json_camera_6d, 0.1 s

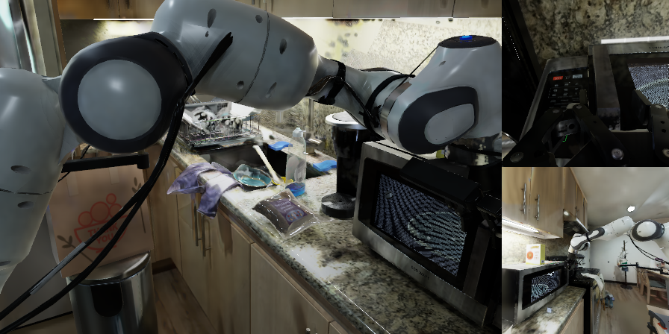R 399 115 679, 33 83 45, -40 -32 86, 53. Camera 573, 0 -94 -35
{"arm": {"position": [0.399, 0.115, 0.679], "rotation": [-0.858, 0.462, -0.226, -0.397, -0.316, 0.862], "gripper": 0.053}}

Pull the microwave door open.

{"arm": {"position": [0.407, 0.115, 0.683], "rotation": [-0.845, 0.486, -0.224, -0.411, -0.321, 0.853], "gripper": 0.053}}
